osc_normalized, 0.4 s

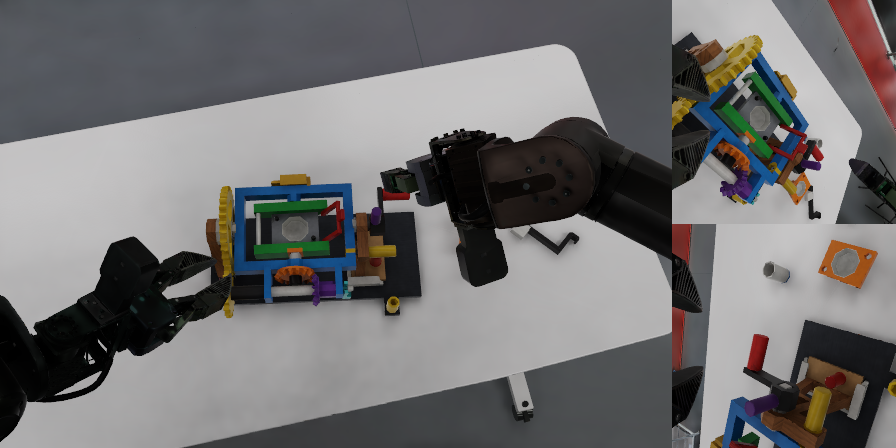R 548 -210 232, 50 8 -86, -16 99 0, 48. L 447 78 228, 45 -62 -64, -81 -59 0, 27. Camera 149 -28 1099, 36 -7 -93, -18 -98 0

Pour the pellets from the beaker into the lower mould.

[0.011, -0.106, -0.024, 0.254, -0.031, -0.392, 0.00, 0.000, 0.000, 0.000, 0.000, 0.000, 0.000, 0.41]
